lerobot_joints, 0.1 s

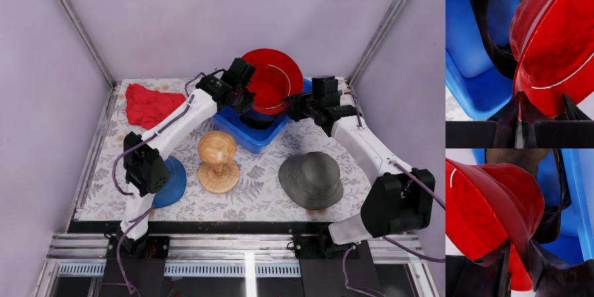R joints 9 87 69 -22 -1 85, 431 -193 220, 77 14 -62, -60 -18 -78, 23. L joints -41 122 124 -51 -10 -81, 424 -63 231, 62 -26 -74, 47 -63 62, 1. Camera -123 12 859, 51 2 -86, 0 -100 -2
{"right_j1.pos": 9.5, "right_j2.pos": 87.2, "right_j3.pos": 69.2, "right_j4.pos": -21.6, "right_j5.pos": -1.1, "right_j6.pos": 84.9, "right_grip.pos": 25, "left_j1.pos": -40.5, "left_j2.pos": 121.9, "left_j3.pos": 123.7, "left_j4.pos": -51.0, "left_j5.pos": -10.5, "left_j6.pos": -81.4, "left_grip.pos": 2}

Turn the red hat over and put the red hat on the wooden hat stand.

{"right_j1.pos": 9.8, "right_j2.pos": 86.9, "right_j3.pos": 68.8, "right_j4.pos": -22.0, "right_j5.pos": -7.3, "right_j6.pos": 84.4, "right_grip.pos": 26, "left_j1.pos": -40.6, "left_j2.pos": 122.7, "left_j3.pos": 123.5, "left_j4.pos": -47.8, "left_j5.pos": -11.3, "left_j6.pos": -81.7, "left_grip.pos": 0}
